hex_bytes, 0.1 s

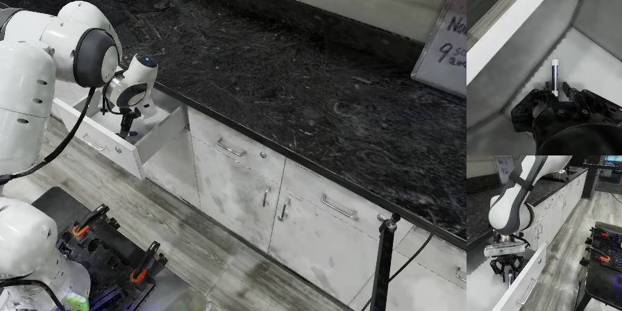R -402 942 881, -42 91 -1, -3 0 100, 40. Camera 790, 0 77 63, 100 0 0

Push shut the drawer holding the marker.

86E8027128008008008A7
